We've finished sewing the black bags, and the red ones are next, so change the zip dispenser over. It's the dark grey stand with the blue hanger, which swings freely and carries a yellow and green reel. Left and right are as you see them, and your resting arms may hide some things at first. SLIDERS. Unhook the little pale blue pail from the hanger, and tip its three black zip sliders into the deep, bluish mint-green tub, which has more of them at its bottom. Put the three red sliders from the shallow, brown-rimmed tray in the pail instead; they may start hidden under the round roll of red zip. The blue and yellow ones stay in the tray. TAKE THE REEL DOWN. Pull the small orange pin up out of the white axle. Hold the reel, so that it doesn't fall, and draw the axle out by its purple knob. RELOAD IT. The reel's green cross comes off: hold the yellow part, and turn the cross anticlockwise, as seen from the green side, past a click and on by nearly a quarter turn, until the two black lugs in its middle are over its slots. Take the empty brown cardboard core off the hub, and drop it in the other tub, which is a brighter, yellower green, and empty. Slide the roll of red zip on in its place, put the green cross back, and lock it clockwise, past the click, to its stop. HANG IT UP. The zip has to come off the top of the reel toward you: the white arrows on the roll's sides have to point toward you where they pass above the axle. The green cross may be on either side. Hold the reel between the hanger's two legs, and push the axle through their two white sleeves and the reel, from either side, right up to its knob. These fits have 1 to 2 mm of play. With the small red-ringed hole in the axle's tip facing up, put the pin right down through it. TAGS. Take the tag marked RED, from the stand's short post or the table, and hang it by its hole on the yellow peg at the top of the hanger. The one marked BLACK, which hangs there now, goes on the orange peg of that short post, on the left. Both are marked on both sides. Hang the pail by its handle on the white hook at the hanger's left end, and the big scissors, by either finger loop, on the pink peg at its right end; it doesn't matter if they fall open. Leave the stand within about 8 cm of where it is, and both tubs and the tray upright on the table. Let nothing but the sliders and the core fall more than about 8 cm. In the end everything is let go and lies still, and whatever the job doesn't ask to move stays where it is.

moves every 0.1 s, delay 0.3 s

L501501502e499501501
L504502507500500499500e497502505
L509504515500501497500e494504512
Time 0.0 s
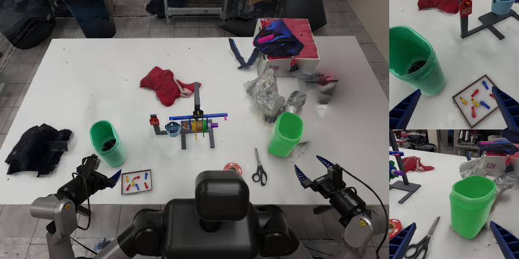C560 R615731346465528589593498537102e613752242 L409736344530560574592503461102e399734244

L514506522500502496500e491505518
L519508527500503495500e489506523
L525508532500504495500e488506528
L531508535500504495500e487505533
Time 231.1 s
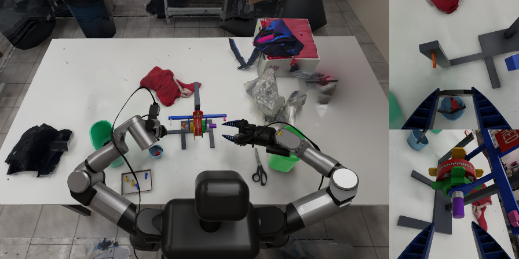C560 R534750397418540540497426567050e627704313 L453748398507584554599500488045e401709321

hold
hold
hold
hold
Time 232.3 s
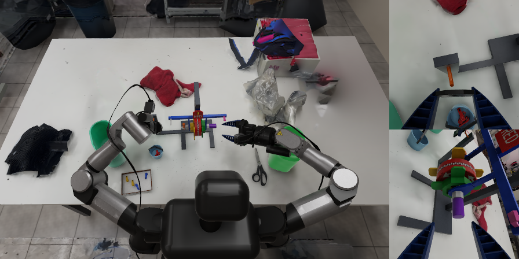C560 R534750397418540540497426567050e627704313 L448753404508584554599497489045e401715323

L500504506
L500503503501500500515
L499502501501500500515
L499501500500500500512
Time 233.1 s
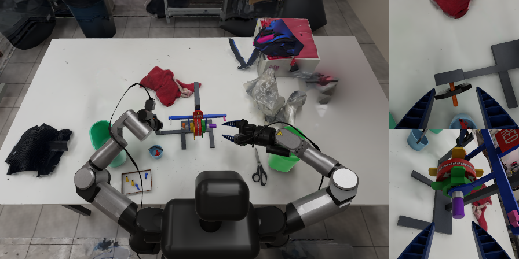C560 R534750397418540540497426567050e627704313 L448756409509584554599497489059e403717325

L499490493
L498481487
L498475483501500500540
L498476481501500500540
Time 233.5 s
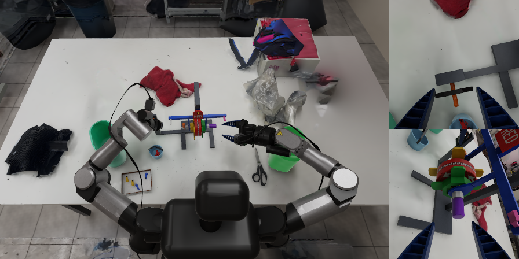C560 R534750397418540540497426567050e627704313 L448755408509584554599497489059e402717324

L499486489501500500530
L500495497500500500511
hold
hold
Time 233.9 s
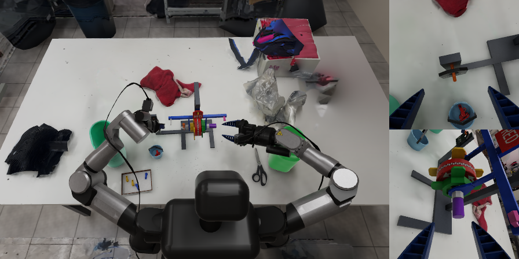C560 R534750397418540540497426567050e627704313 L447747402509584554599497489095e401713322

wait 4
L500501500e500501500
L502505499500503500500e499504499
L505511498499506499500e497508498
L508517496499508498500e496513497
L510521494499509497500e494517495
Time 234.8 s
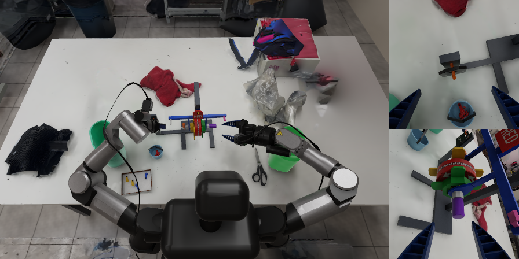C560 R534750397418540540497426567050e627704313 L447747402509584554599497488101e401713321

L511525493499511496500e493519493
L511527491499512496500e492522490
L510528489500512495500e491524488
L510527487501512494500e490525484
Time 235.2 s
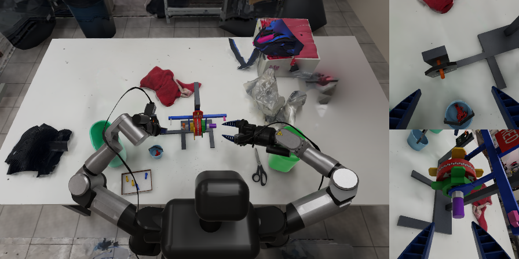C560 R534750397418540540497426567050e627704313 L451753400518584552597494476101e399718319

L507526486502512494500e490525481
L504524485503511494500e490524478
L501523485503510495500e491522475
L498520485504508495500e491520472
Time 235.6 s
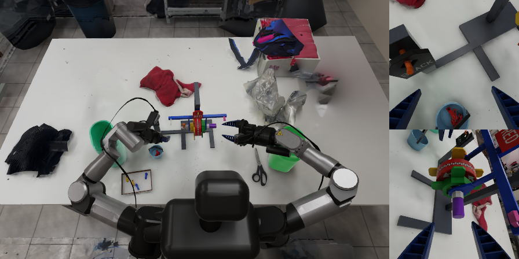C560 R534750397418540540497426567050e627704313 L455763396533581548590488458101e395728314

L496517485506507495500e491518469
L492515485507506497500e492515467
L489514485507505498500e493512467
L488511486507503498500e495508468
